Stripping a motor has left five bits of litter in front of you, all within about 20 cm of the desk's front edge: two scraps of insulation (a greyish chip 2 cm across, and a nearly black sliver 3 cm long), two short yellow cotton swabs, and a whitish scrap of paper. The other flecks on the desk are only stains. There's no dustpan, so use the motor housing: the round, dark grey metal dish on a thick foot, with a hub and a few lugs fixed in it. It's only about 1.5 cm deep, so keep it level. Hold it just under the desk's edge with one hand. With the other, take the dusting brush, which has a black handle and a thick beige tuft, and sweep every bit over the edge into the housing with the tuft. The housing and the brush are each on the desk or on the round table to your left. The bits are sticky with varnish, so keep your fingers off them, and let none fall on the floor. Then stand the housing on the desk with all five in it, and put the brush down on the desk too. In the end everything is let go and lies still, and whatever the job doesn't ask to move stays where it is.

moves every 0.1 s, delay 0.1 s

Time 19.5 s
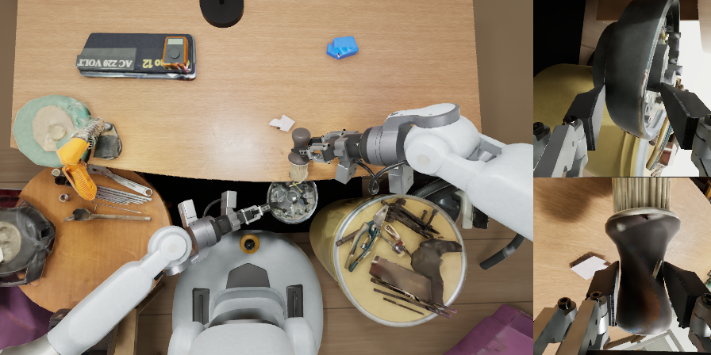C585 R525663275439578512430453447037e626553213 L515695243583546532543411516047e394624161

R500500478
R500500478
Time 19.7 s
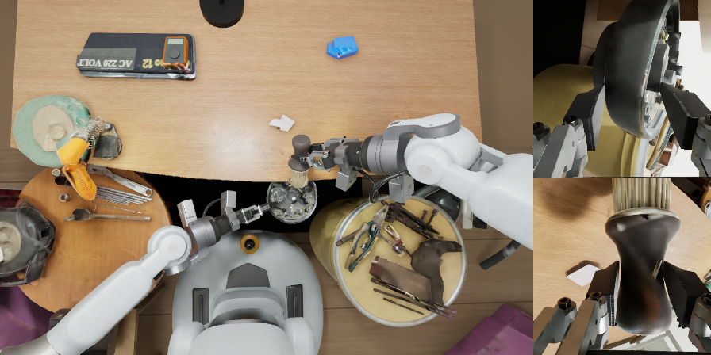C585 R525663272439578512430453447037e627553211 L515695243583546532543411516047e394624161

R500486482
R500471487
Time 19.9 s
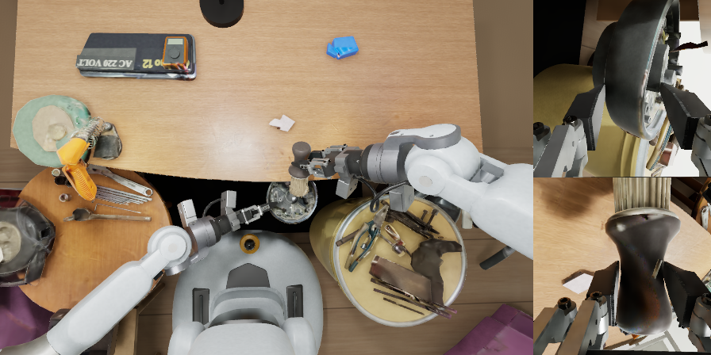C585 R526662267439579510429453448037e628552207 L515695243583546532543411516047e394624161

R494470512 L499499500
R490478530 L498499500
